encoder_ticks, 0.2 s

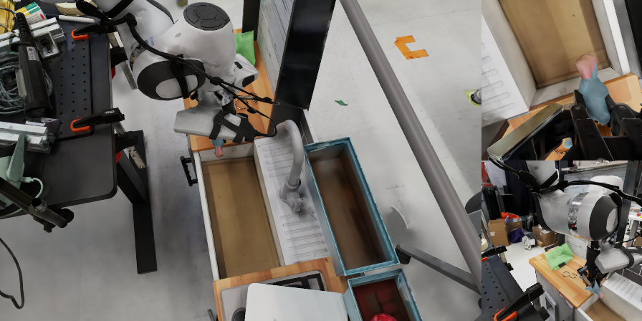R joints -29 54 13 -108 -36 159 -60, 569 -134 231, 0 -4 -100, -95 31 -1, 22. Camera 549 -570 959, 7 45 -89, 99 -16 0
1722,2658,2194,817,1643,3853,1370,22

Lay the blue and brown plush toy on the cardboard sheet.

1698,2643,2218,803,1664,3832,1353,0
